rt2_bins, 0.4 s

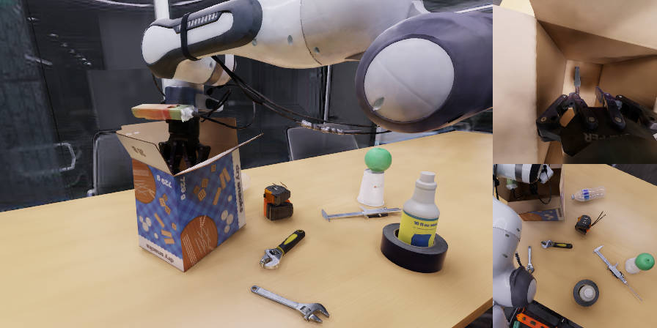R 675 349 171, -12 13 -98, 77 64 -1, 44. Camera 65 438 400, 88 -37 -30, -39 -92 -2

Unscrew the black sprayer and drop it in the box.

0 123 122 203 140 110 126 129
